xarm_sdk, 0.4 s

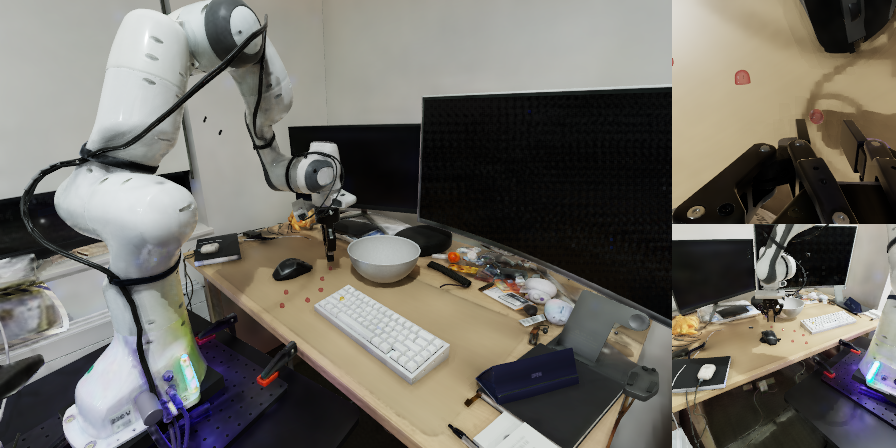R 553 33 50, 0 0 -100, 71 71 0, 31. Camera -217 -560 503, 76 56 -34, 58 -81 -4
arm.set_servo_cartesian([552.7, 32.5, 49.5, -179.9, -0.1, 134.9])
arm.set_gripper_position(295)

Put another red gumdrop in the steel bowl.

arm.set_servo_cartesian([556.4, 32.4, 26.8, -179.9, -0.1, 134.9])
arm.set_gripper_position(297)
